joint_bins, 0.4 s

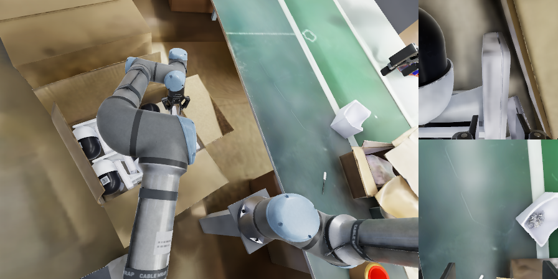R joints -137 -90 -86 -94 90 -33, 235 -729 346, 0 1 -100, -26 -96 -1, 87. L joints -119 -172 -38 -81 84 -16, 592 -230 -256, -35 8 -93, -21 -98 0, 41. Camera 123 54 727, 25 -36 -90, -41 -88 24

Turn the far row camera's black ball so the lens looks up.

128 128 128 128 128 128 253 128 120 137 125 127 128 121
